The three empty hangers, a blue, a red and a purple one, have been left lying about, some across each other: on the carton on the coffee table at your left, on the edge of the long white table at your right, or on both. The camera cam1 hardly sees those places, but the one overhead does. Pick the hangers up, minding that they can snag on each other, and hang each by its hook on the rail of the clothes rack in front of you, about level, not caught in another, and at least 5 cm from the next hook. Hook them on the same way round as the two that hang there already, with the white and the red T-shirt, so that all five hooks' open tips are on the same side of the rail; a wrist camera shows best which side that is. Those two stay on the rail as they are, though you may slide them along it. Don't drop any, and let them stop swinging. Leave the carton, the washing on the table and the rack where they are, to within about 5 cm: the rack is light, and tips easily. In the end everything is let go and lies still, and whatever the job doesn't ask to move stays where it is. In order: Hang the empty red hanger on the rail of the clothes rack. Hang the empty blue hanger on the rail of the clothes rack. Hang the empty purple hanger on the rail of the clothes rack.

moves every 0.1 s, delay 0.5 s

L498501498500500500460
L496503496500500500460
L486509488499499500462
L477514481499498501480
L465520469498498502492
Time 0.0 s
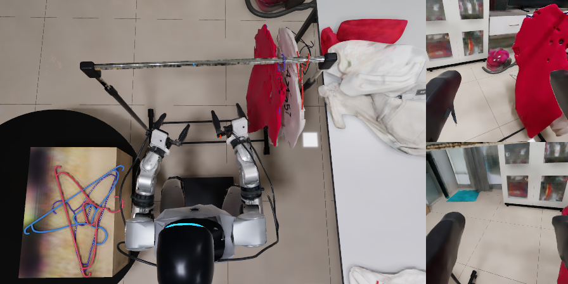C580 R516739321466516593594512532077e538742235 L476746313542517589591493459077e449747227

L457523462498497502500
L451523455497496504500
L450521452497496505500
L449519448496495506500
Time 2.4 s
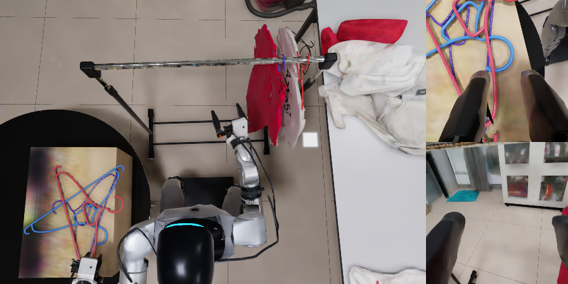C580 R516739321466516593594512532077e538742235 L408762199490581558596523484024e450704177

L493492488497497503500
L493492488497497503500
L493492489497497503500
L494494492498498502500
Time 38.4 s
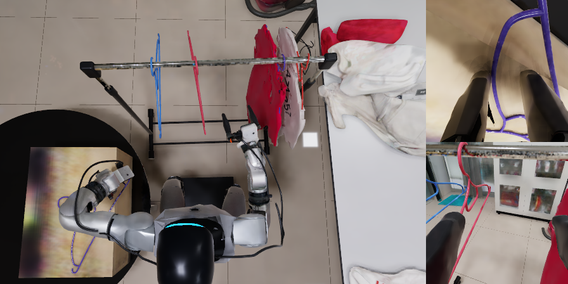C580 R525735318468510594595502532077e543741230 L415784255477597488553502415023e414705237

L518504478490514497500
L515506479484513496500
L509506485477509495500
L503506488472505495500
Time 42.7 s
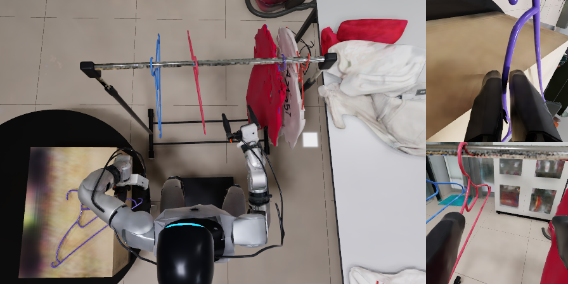C580 R525735318468510594595502532077e543741230 L424780244482569430510430429004e421710252

L504479526521533495497
L507478531523534495497
L511479532523535495497
L514480531523535494497
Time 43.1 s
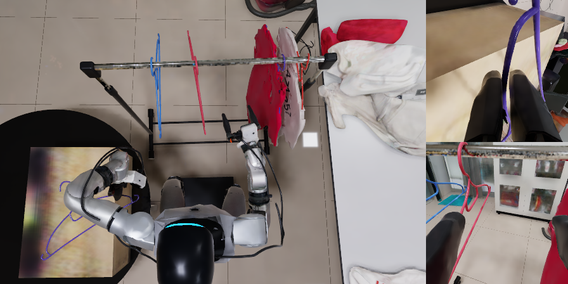C580 R525735318468510594595502532077e543741230 L424765250474579444497441419004e418699248

L520483529522536492497
L525484528522536491497
L532489524520535487497
L537493520519534484497
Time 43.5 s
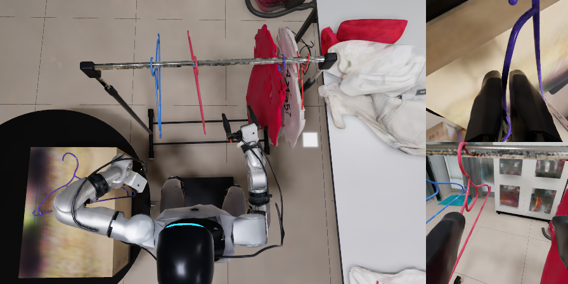C580 R525735318468510594595502532077e543741230 L425757260463591479462465414004e416691241

L541499515516530480497
L543502512513527477497
L540504509511523475497
L535505508509519474497
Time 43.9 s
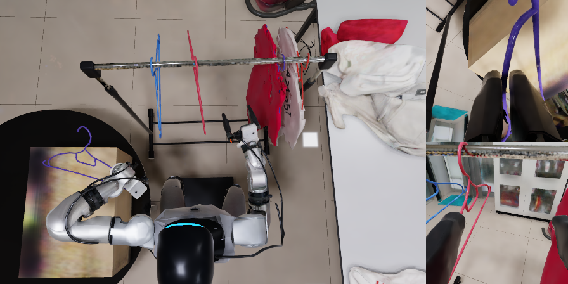C580 R525735318468510594595502532077e543741230 L431751269473594518428493431004e414689232

L527503511510516476497
L522502514511514477497
L512499520513514480497
L504497526515514483497
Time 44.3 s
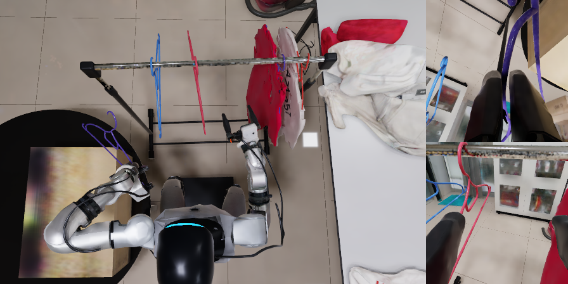C580 R525735318468510594595502532077e543741230 L445752275508591540412525459004e414689226

L494495533518515488497
L487493538521515491497
L481491542522515495497
L478489544523514497497
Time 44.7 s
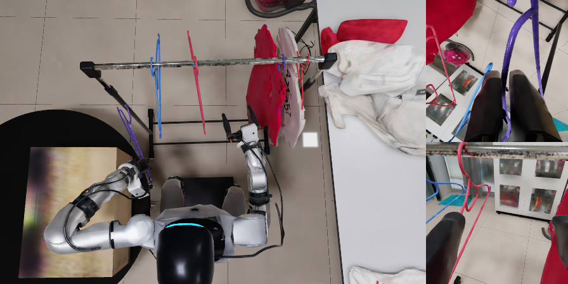C580 R525735318468510594595502532077e543741230 L453753280540578549418554480004e414690228

L480489539520511498497
L482489533517508499497
L488490522512505499497
L493491514508503499497
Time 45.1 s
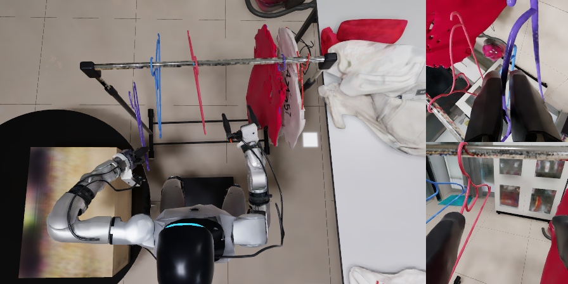C580 R525735318468510594595502532077e543741230 L449752292558560555424564509004e414691235

L497493507505501499497
L500494504503500499497
L501495503
L501496503
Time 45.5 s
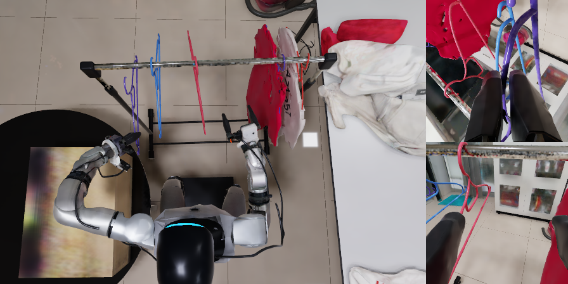C580 R525735318468510594595502532077e543741230 L443750303565550558426561530004e415694243

L500496503
L500496503
L501496502
L500498501
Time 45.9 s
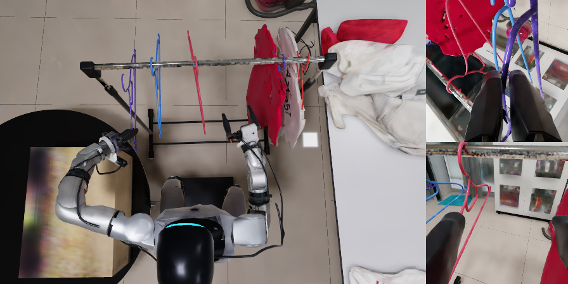C580 R525735318468510594595502532077e543741230 L442749304565548559427560533004e416694244

hold
hold
hold
L500500502
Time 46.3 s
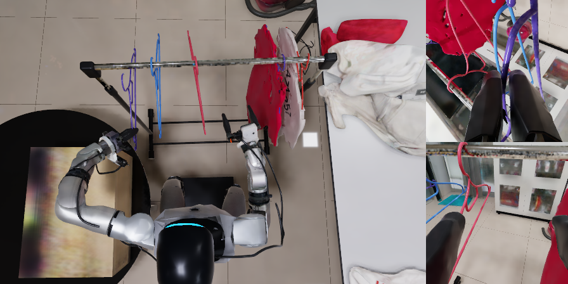C580 R525735318468510594595502532077e543741230 L442749305565547559427560533004e416694244

L500500504
L500501512
L501501520
L500506529
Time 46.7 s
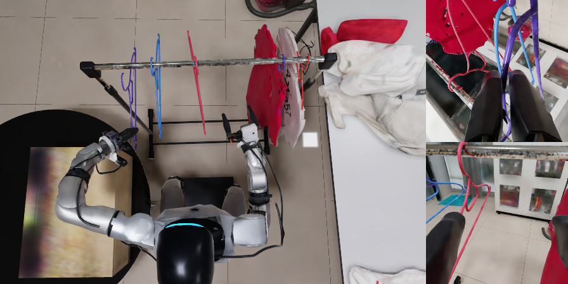C580 R525735318468510594595502532077e543741230 L442748305565547559427560533004e416695245

L498509533499499500497
L496514530
L493516526
L494515517
L494511511
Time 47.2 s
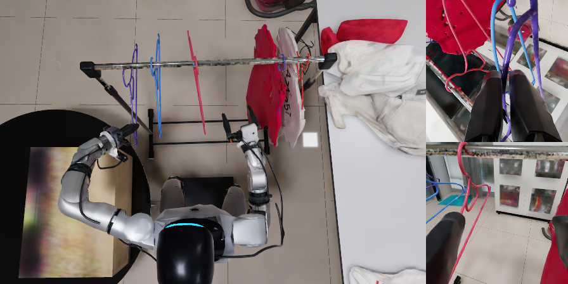C580 R525735318468510594595502532077e543741230 L443750311566547558427559535004e419697250

L494505506
L497502504
L498500502
hold
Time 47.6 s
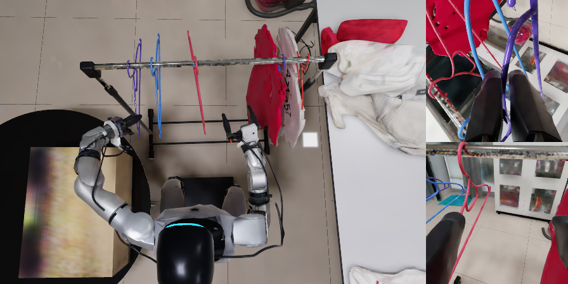C580 R525735318468510594595502532077e543741230 L443757319567548557428560534004e424704258

hold
hold
L499499501500499501531
L499500501500500501531
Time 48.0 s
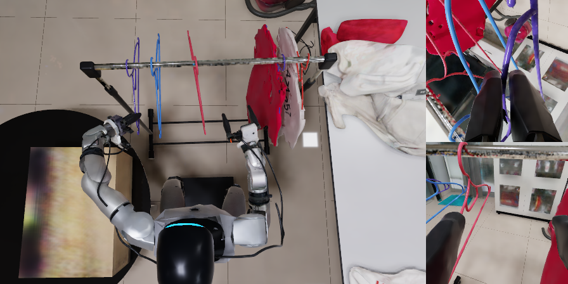C580 R525735318468510594595502532077e543741230 L442759320566548558427560534004e426708260

L499500500500500501521
hold
hold
hold
hold
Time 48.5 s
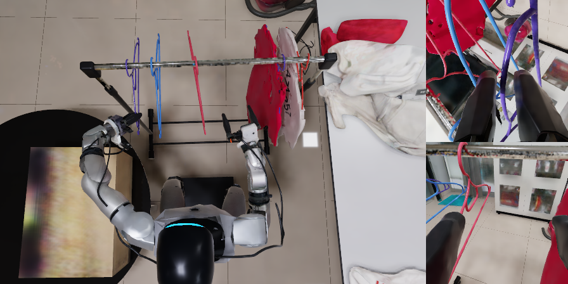C580 R525735318468510594595502532077e543741230 L442759320566548558427560533029e426708260

L498499500
L498498499
L492494493
L487491488
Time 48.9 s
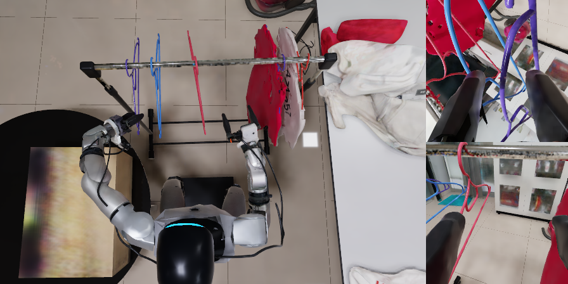C580 R525735318468510594595502532077e543741230 L442759320565548558427559533033e426707260

L479487480
L476484474
L475483473
L479485474
L488492482
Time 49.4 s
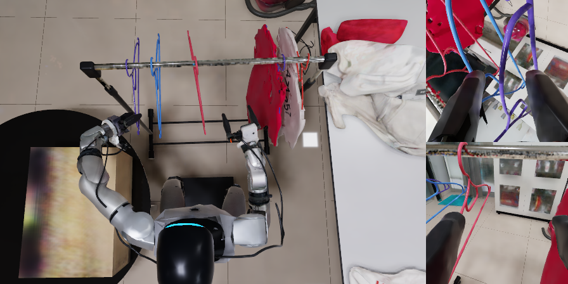C580 R525735318468510594595502532077e543741230 L438756319564547560426559532033e424705257

L494497488
L499501493
L499501496
L501502498
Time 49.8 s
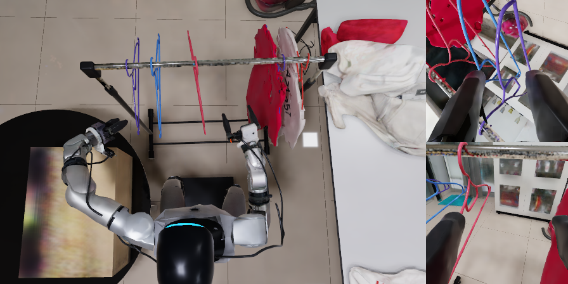C580 R525735318468510594595502532077e543741230 L428749311564547561426558533033e419700251

L501502498
L501502498
L501502498
L501502499
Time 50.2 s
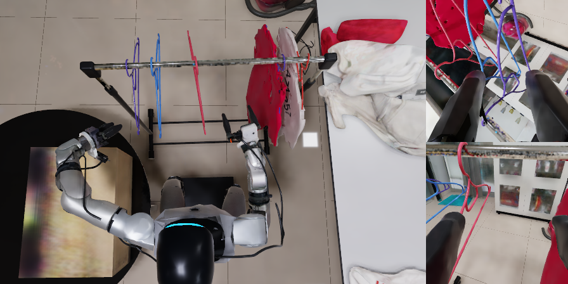C580 R525735318468510594595502532077e543741230 L427748308565547560426559533033e418698249

hold
hold
hold
hold
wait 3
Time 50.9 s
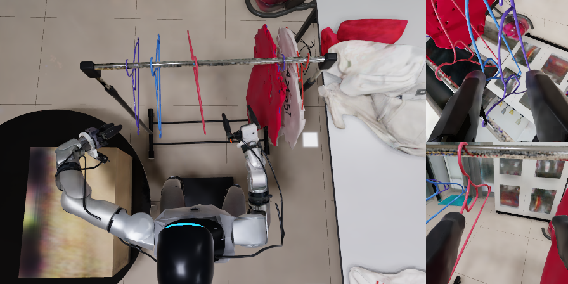C580 R525735318468510594595502532077e543741230 L427748308565548559427559533033e418698249

hold
hold
hold
hold
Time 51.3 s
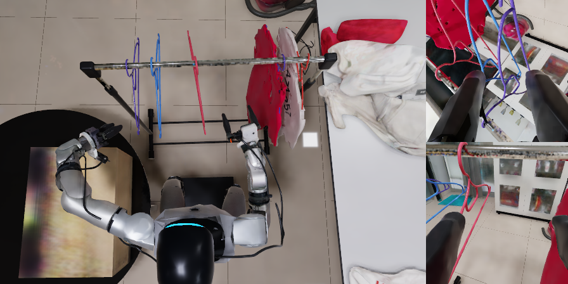C580 R525735318468510594595502532077e543741230 L427748308565548559427559533033e418698249

hold
hold
hold
hold
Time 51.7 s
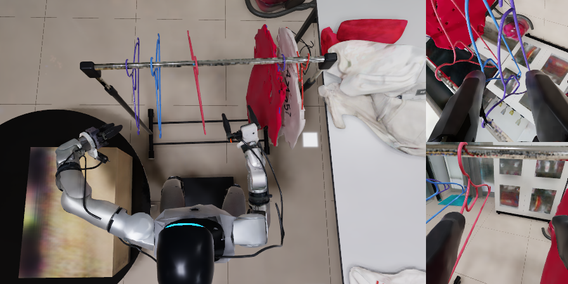C580 R525735318468510594595502532077e543741230 L427748308565548559427559533033e418698249

hold
